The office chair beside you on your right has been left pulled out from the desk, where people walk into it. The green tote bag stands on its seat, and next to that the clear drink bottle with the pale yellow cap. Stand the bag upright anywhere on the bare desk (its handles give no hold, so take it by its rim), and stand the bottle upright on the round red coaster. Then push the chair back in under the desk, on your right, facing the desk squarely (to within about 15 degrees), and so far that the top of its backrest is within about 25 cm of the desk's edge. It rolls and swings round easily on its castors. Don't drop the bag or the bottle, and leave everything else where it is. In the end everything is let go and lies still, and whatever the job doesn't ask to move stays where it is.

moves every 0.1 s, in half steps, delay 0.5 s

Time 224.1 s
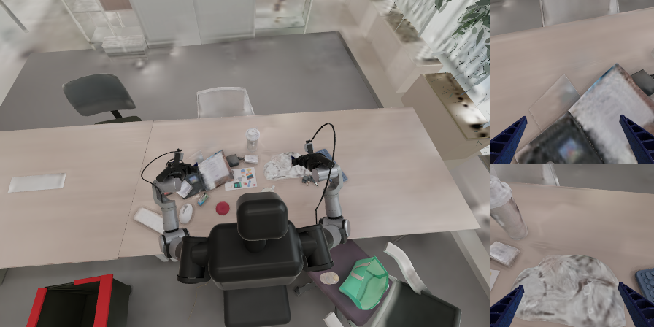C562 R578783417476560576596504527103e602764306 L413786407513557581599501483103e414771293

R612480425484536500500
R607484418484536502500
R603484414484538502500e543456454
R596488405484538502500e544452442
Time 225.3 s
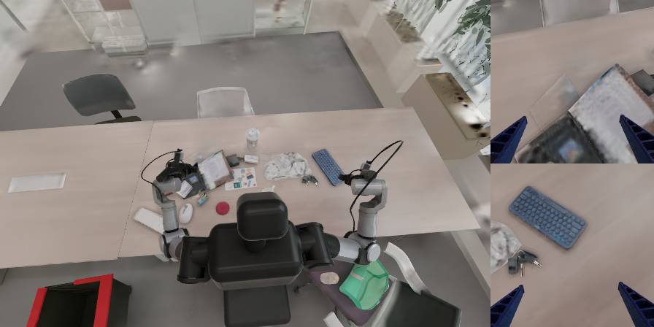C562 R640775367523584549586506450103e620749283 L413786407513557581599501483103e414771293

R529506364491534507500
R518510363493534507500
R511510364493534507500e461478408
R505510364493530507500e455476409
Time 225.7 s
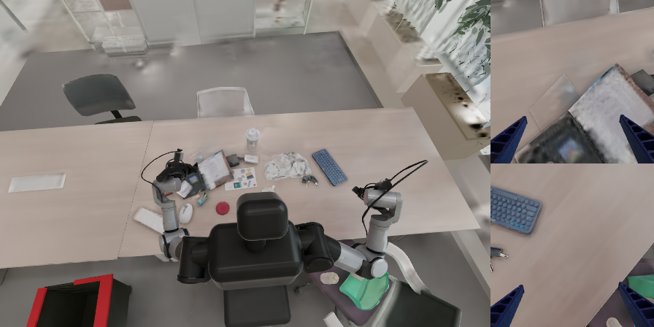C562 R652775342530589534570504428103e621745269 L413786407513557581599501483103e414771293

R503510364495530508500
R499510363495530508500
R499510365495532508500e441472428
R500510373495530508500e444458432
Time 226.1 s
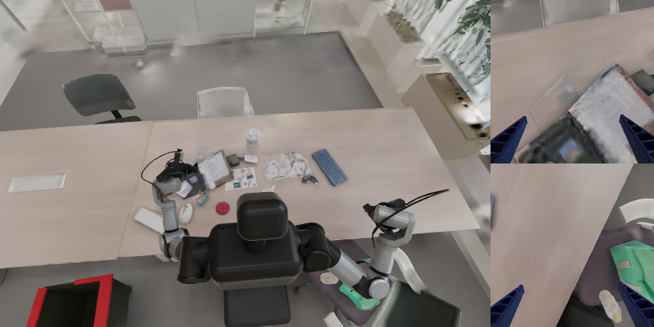C562 R656776315532592522550503413103e616742251 L413786407513557581599501483103e414771293

R502510380493528507500
R499508405495522506500
R499506426498518504500e465466466
R501504450498510504500e475456471
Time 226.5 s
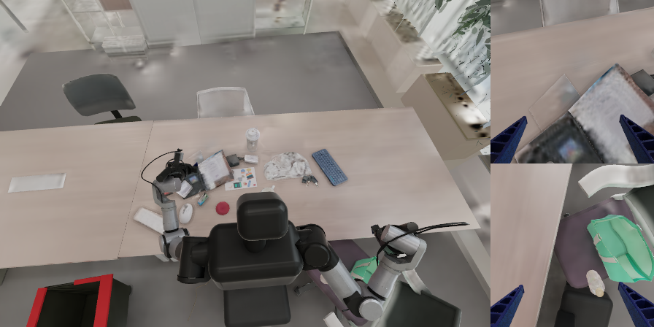C562 R657779287530595512530502405103e605739236 L413786407513557581599501483103e414771293

R500504464498508504500
R497502486
R498500496e493488493
Re494488495
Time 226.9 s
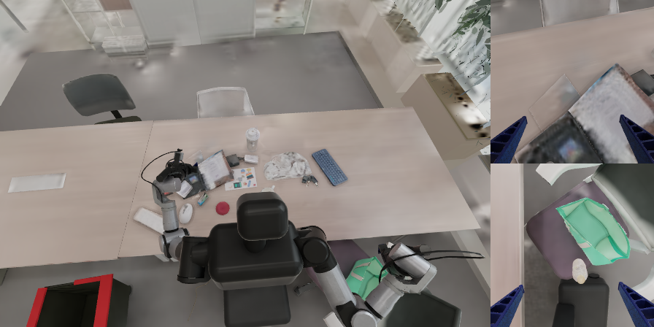C562 R657781266527596504513500401103e596734226 L413786407513557581599501483103e414771293

hold
hold
hold
R500514498500494500500
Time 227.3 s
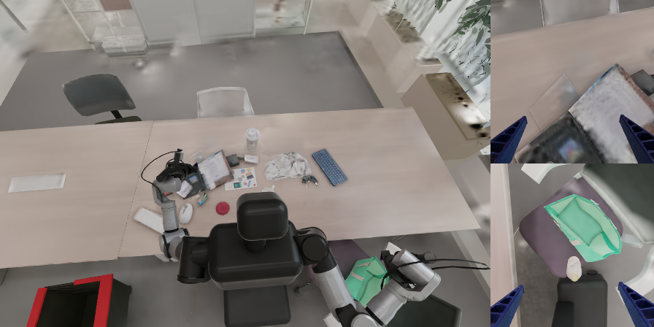C562 R657781260526597502509500400103e593729223 L413786407513557581599501483103e414771293

R500526496500488500500
R501544494500480500493e481494490
R501558494500474500493e479498490
R498576484498468500487
R501588486500462500491
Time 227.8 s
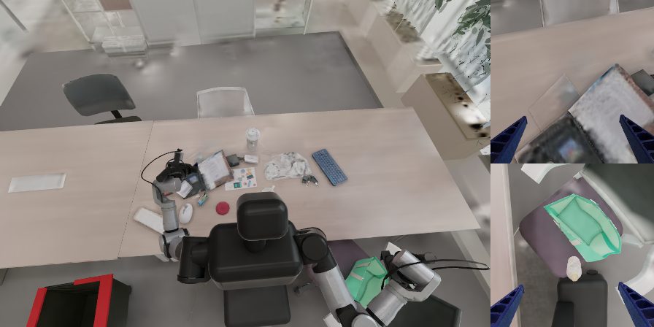C562 R657781260526597502510500400103e593727223 L413786407513557581599501483103e414771293

R499608490500456502485
R501620486500450500489
R497618486500450502485
R499612486500454502490
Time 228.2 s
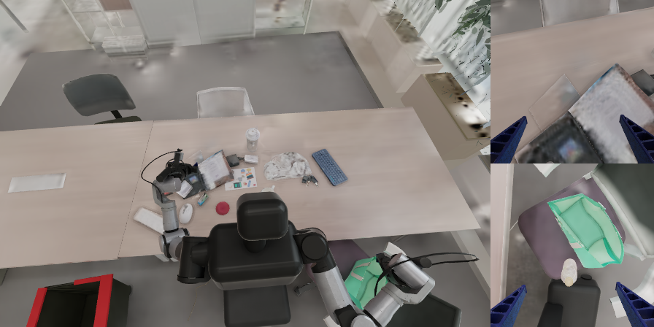C562 R658791259526596506527499404096e590729222 L413786407513557581599501483103e414771293

R499596490500462500488
R497584488500468502492
R499564490500474502492
R501550494500480500495
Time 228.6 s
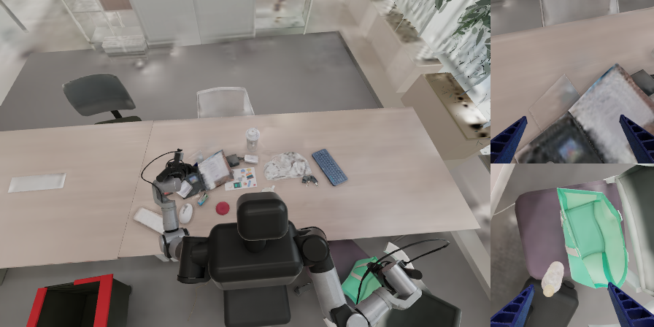C562 R658812257523596514559498419079e587737223 L413786407513557581599501483103e414771293

R500532498500486500500
R500522500500492500500
R502510502
hold
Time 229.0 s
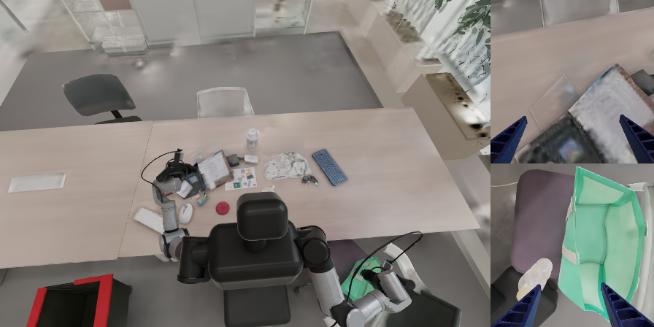C562 R658830255517597520579498439065e587744226 L413786407513557581599501483103e414771293

hold
hold
R504514502
R506530505
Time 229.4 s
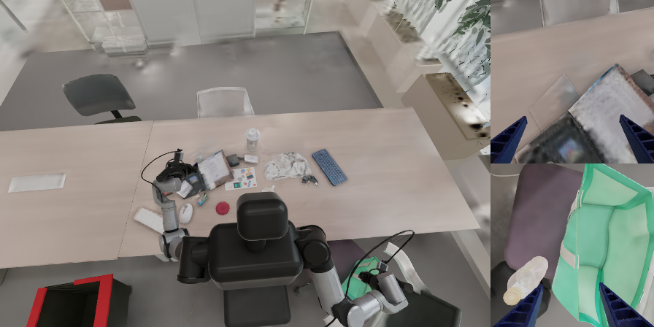C562 R659836254516597521584498446062e589746228 L413786407513557581599501483103e414771293

R509552511
R511566513500502502500
R510576517500502502488
R513580515500502500488
R509572515500502500486
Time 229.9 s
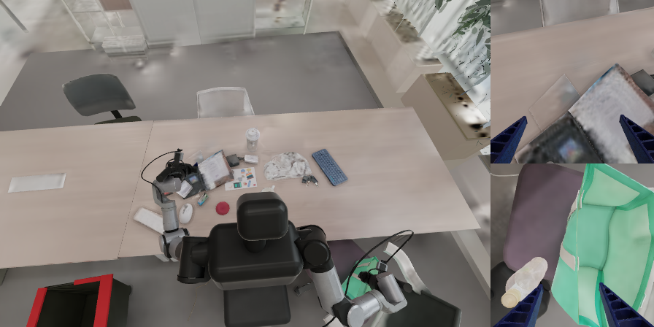C562 R659839254516596521584498446062e589747229 L413786407513557581599501483103e414771293

R507558513500500502492
R505538509500500502493
R503524506
R500510502500500500470
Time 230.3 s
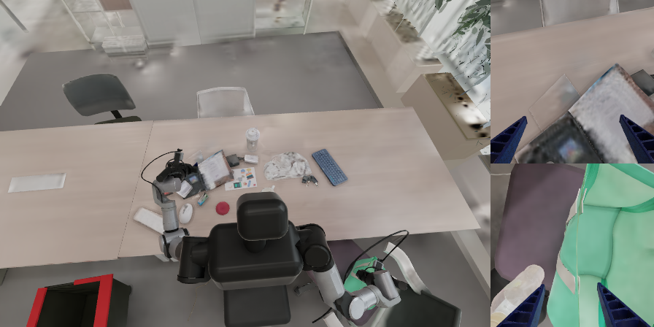C562 R662852257516596521584498446055e593753236 L413786407513557581599501483103e414771293

R500502502500500500471
R502500500500500500482
hold
hold
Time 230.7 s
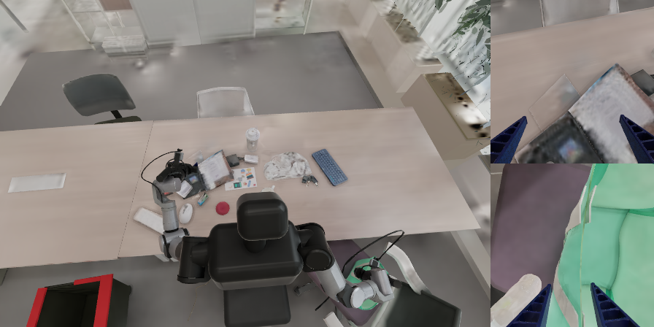C562 R663862259515597521584498446043e597758244 L413786407513557581599501483103e414771293

hold
hold
R500498502502500498494
R500498500500500498493
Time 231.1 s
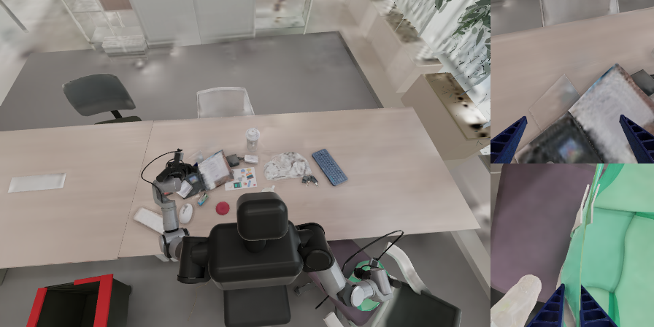C562 R663863259515597520584498446016e598759245 L413786407513557581599501483103e414771293

R498500498500500500495
hold
hold
hold
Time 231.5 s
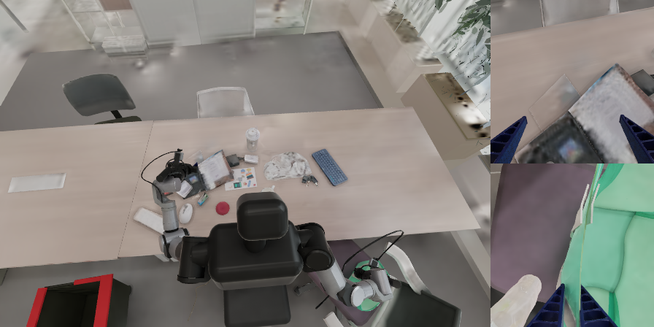C562 R663863260515597521584498446015e598759245 L413786407513557581599501483103e414771293

hold
R500500500500500500491
R500500500500500500491
R500500500500500500495
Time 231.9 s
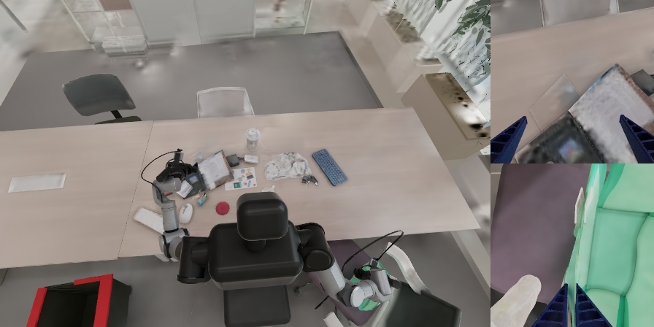C562 R663863259516597521584498446009e597759244 L413786407513557581599501483103e414771293

R500500500500500500495
R500500500500500500495
hold
hold
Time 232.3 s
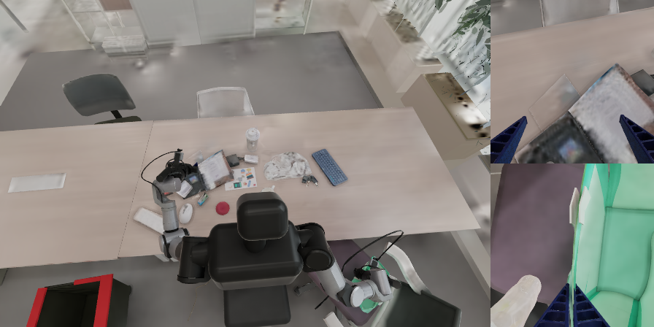C562 R663863259516597521584498446006e597759244 L413786407513557581599501483103e414771293

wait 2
R500482500502500502495
R500464500
R504434496502500504495
R500416498503500506495
R504390496503500506495
R504374498505500507495
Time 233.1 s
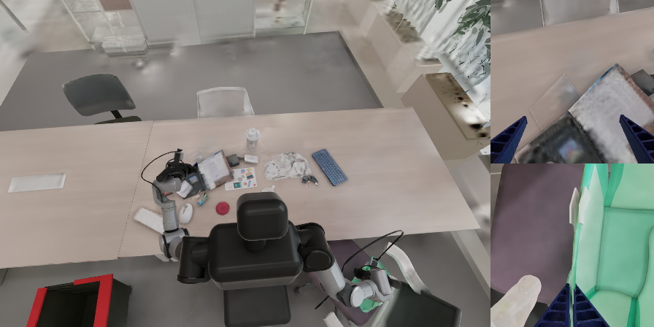C562 R663863260515597521584499446005e597758244 L413786407513557581599501483103e414771293

R504364498505498507495
R502364496505498509495
R504362498505500509495
R504362498505500507495
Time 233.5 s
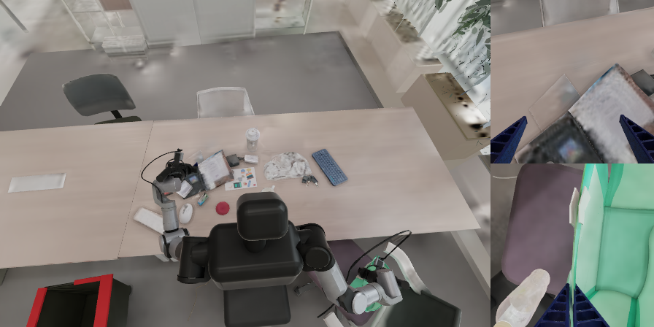C562 R662849260511597524584504445005e597752238 L413786407513557581599501483103e414771293

R505366511505502507495
R506370525503504508495
R509382555503506506495
R511394575503510506495
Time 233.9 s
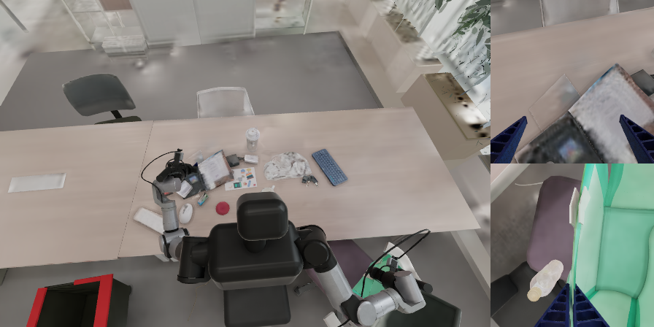C562 R662822261504596528583513446005e599740231 L413786407513557581599501483103e414771293

R510424601504512504495e538448524
R513448616502516502495e539456532
R510476624500516502495
R511490630500516500495
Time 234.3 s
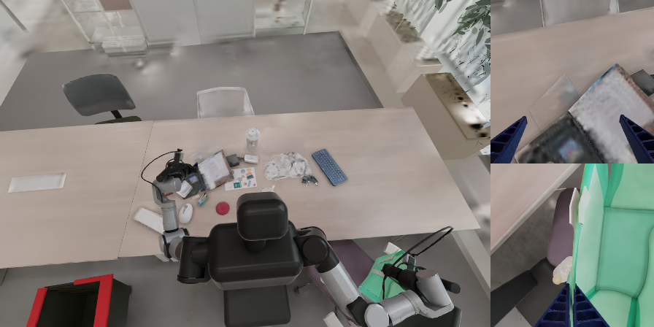C562 R662795265499595532581520444005e603728230 L413786407513557581599501483103e414771293

R511500634500516500495
R511504634500514500495
R511506634500514500495
R513506632500516500495
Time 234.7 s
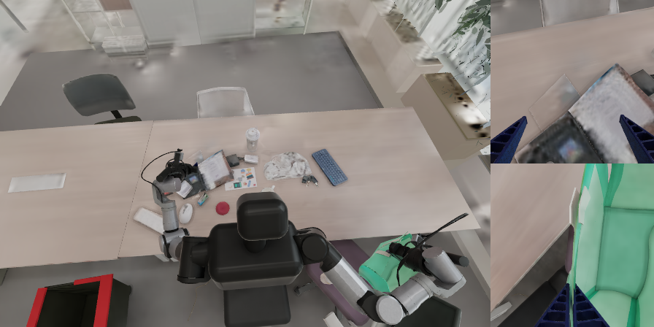C562 R665781287500594535573524436005e611719236 L413786407513557581599501483103e414771293

R515506632500518500495
R515506632500518500495
R515504630498518498495
R515504630498518500495
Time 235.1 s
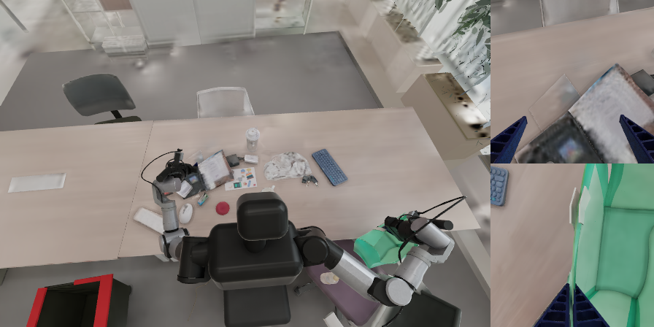C562 R667780314504594535564524427005e620717249 L413786407513557581599501483103e414771293

R513518614500516500495e507488611
R517532594500516498495e498500600
R508548557498510500495
R507550529
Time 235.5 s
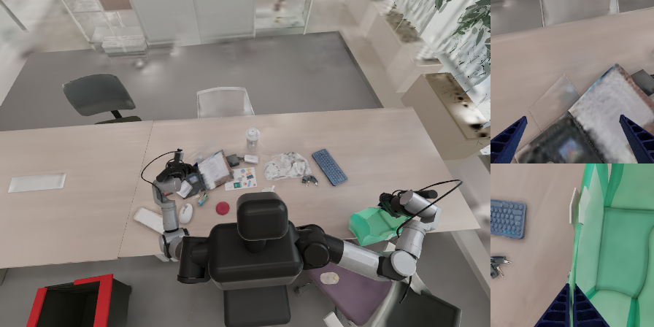C562 R670781342508594534554524420005e628714268 L413786407513557581599501483103e414771293

R504544504
R502528500
R504512500
R502508498
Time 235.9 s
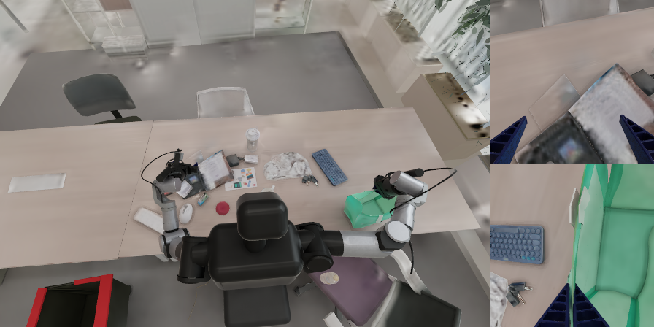C562 R672786364512594533545525414005e629712289 L413786407513557581599501483103e414771293

R502504498
R502504496
R502504496
R502504498
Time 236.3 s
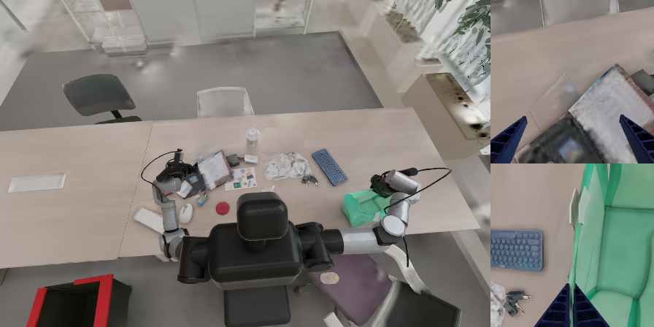C562 R672792366512594532545524414005e629715293 L413786407513557581599501483103e414771293

R502502498
hold
hold
hold
R500500498500500500540
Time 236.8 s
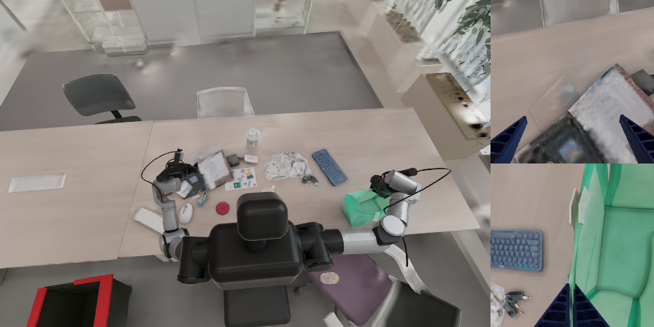C562 R672793366512594532545524414005e629715294 L413786407513557581599501483103e414771293

R500500498500500500540
R498500502502500500536
R498498504502500500517
R498500500500500500506
hold
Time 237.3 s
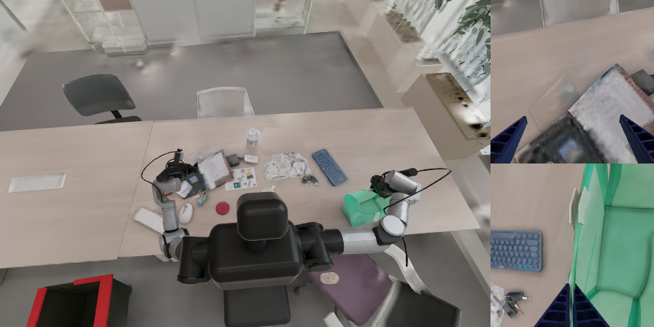C562 R673793366512594532544524414009e629715294 L413786407513557581599501483103e414771293

hold
hold
R498482496
R497466490
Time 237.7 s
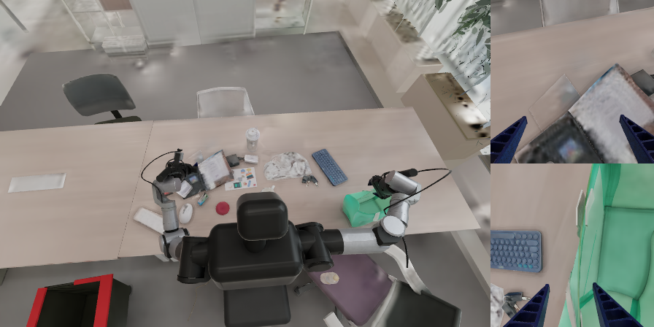C562 R673793366512594533545524414049e629715293 L413786407513557581599501483103e414771293

R494440481
R491424473
R481420446498500500500
R474424419494500501500
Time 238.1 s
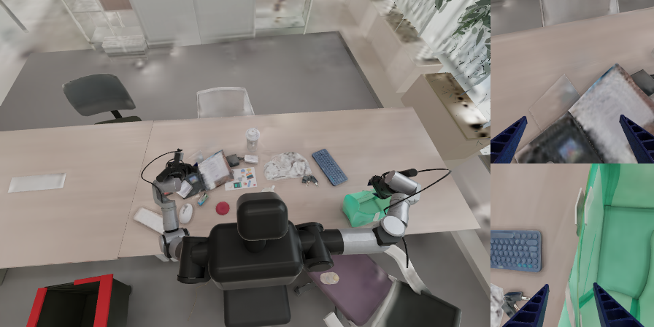C562 R672793365512594532544524414049e629714292 L413786407513557581599501483103e414771293

R466456392491502505505
R461480384491502507505
R458496371489502509507
R458494375489502507505
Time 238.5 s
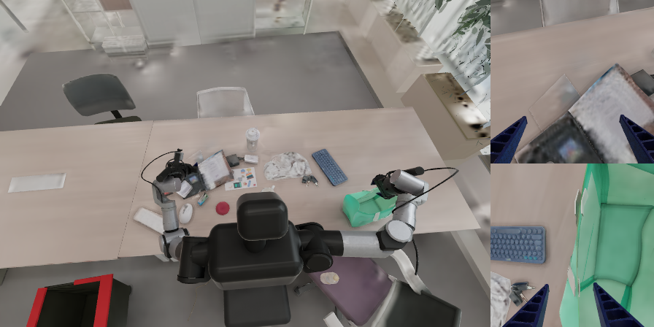C562 R670780361512594532544524413049e629709286 L413786407513557581599501483103e414771293

R458500375487502507506
R458504375487502507500
R456516377487502509505
R454528379487502509500e452486419
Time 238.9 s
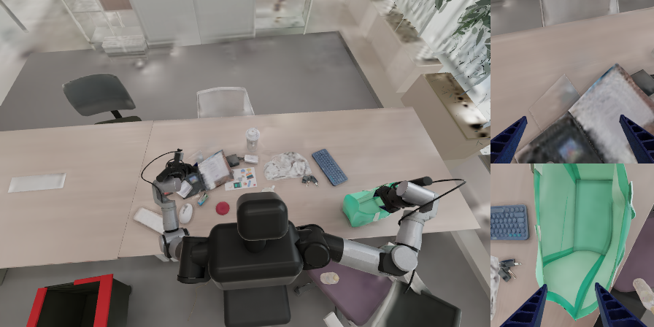C562 R663773338508596526542520411054e628712268 L413786407513557581599501483103e414771293

R453546385487502509500e447480422
R455558385485502507500
R452574395485502509500
R453582403487502509500
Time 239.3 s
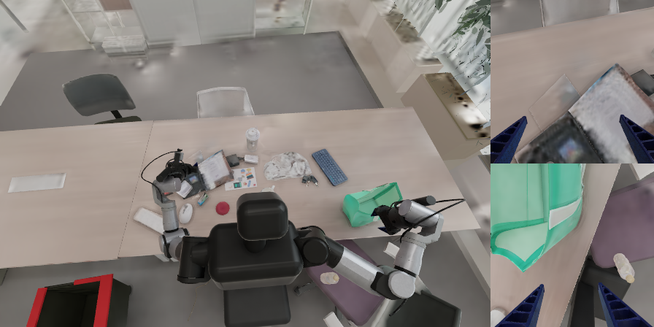C562 R654774313502599517539515409060e621715250 L413786407513557581599501483103e414771293

R456592413489500509500e458512462
R458600417489502509500e463516468
R461608424489502507500
R463612432491502507500
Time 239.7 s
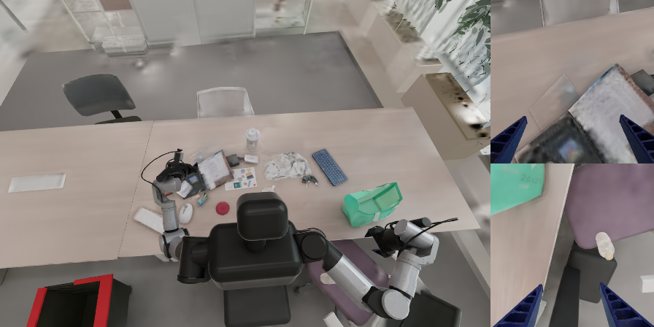C562 R645784289497600508536509407062e612714236 L413786407513557581599501483103e414771293

R467618447493502505500
R473622451495502506500
R477616464
R483608470
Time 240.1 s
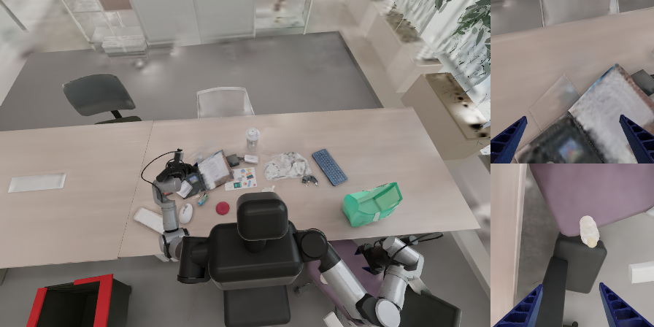C562 R637803272492600500535503406062e604719229 L413786407513557581599501483103e414771293

R488586483
R491566487
R497542494
R496528496
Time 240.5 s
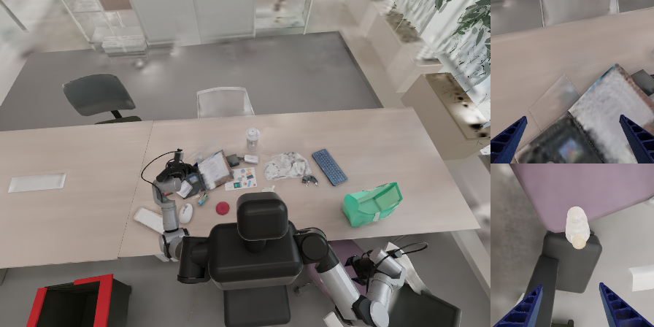C562 R631826261488599496535500406062e599729227 L413786407513557581599501483103e414771293

R498514498
R498506498
hold
hold
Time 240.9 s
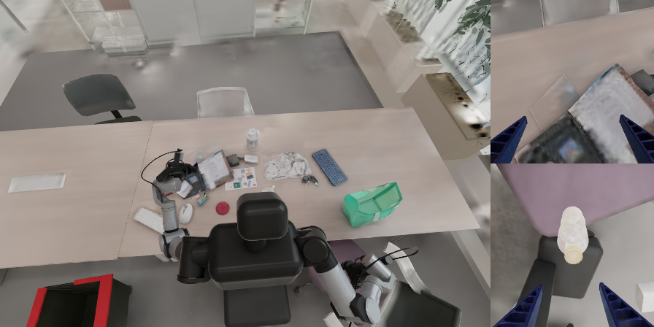C562 R629842257488599496534500406062e598738229 L413786407513557581599501483103e414771293

R498518498498498500500
R494534495
R490558495
R489572493
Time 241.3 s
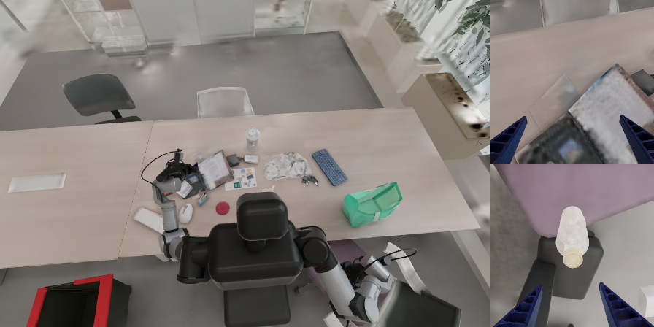C562 R629845257488599496534500406062e597740230 L413786407513557581599501483103e414771293

R486570495498500502494
R490562497498500502494
R494542499500500500494
R494526497
R498512498500500500460
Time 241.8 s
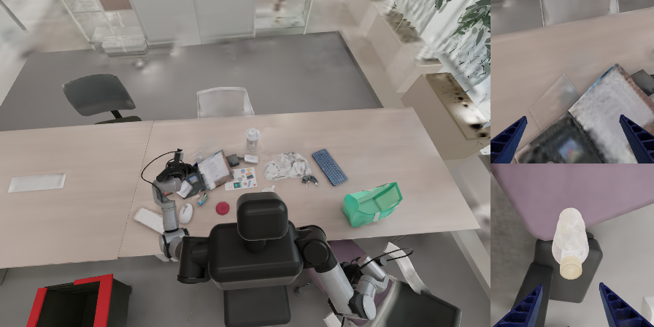C562 R628853256488599495535500406062e597744232 L413786407513557581599501483103e414771293

R498504500500500500460
R500500500500500500460
R500500500500500500472
R500502498500500500472
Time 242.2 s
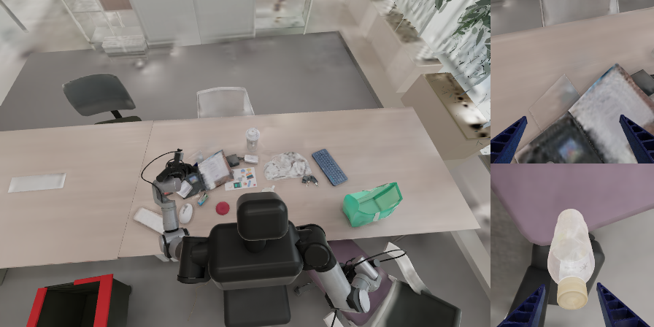C562 R627864255488599494535499406057e597751236 L413786407513557581599501483103e414771293

R500502498500500500472
hold
hold
hold
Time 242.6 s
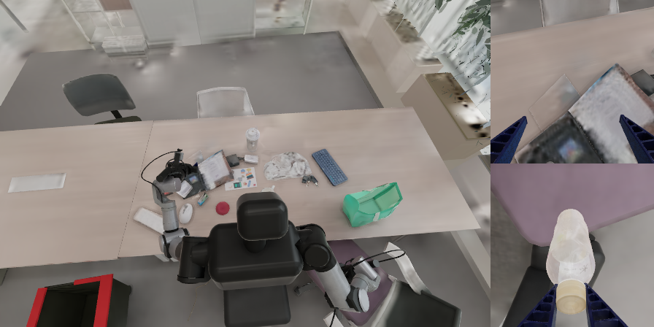C562 R626865255488599495535499406029e597751237 L413786407513557581599501483103e414771293

hold
R500482500
R500464500
R500434500
R504414500
R506388499
R506372499
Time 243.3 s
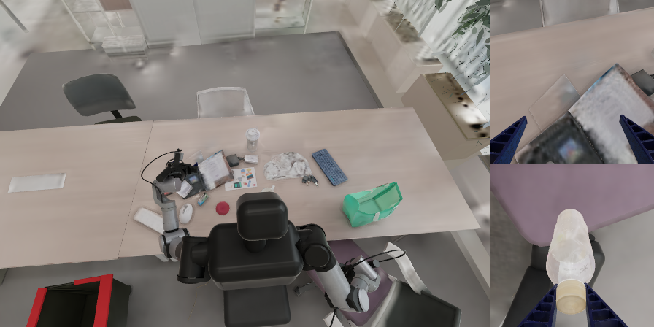C562 R626864255488599495535499406029e597750236 L413786407513557581599501483103e414771293

R506362499
R506362501500496498490
R506362501
R506362499
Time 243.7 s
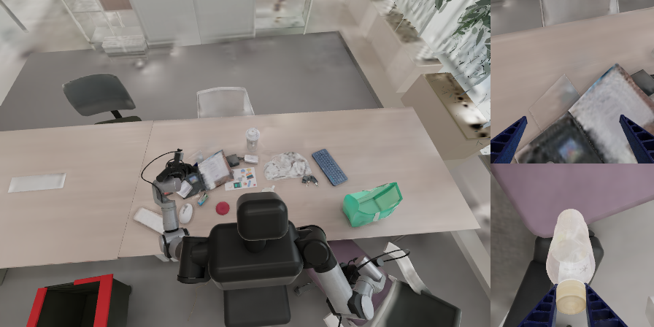C562 R626851255487599495535500406029e596742230 L413786407513557581599501483103e414771293

R505364513498496498490
R503366526
R500382560498494500490e524442516
R498396580498492498490
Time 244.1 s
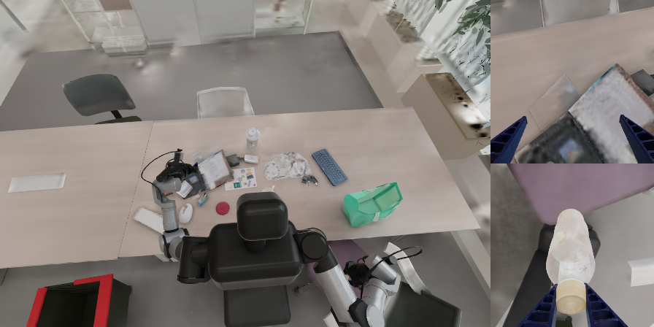C562 R626824255487599495535500406029e595726224 L413786407513557581599501483103e414771293

R495422608500490498490
R495444616500490498490
R487462627500488500490e579464578
R485470629500490500490e576464590
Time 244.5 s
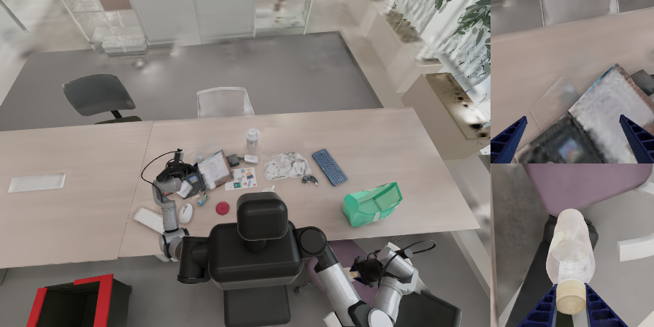C562 R626797260487599495536500407029e595711223 L413786407513557581599501483103e414771293

R479472629500490500490
R475470628500492500490
R467468629502492500490
R463468627502492498490
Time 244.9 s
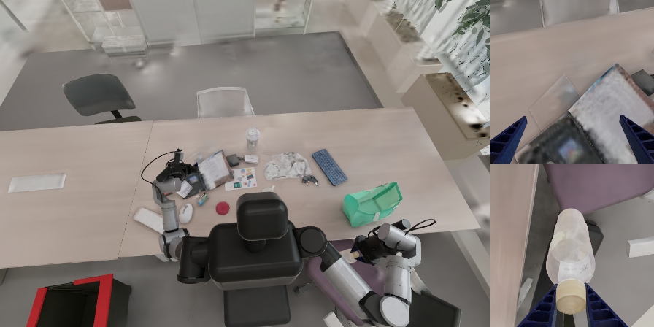C562 R624783282487599494541500409029e607704233 L413786407513557581599501483103e414771293

R455468626502492498490 L515498491502504498500
R450468624502494500490 L532496483504508498500
R442468619500494500490 L555496467506514497500
R436468616 L574492459507518495500
